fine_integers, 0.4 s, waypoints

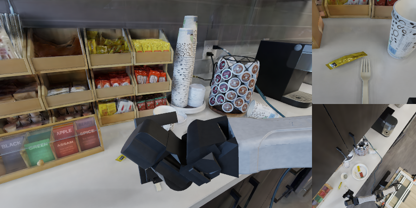R 438 420 52, 81 -10 -57, -11 -99 1, 46. Camera 180 544 405, 79 -39 -47, -43 -90 2
43762,41959,5228,27290,-1480,14174,4608

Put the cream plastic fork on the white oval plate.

46055,41153,820,27340,-1334,14021,4609
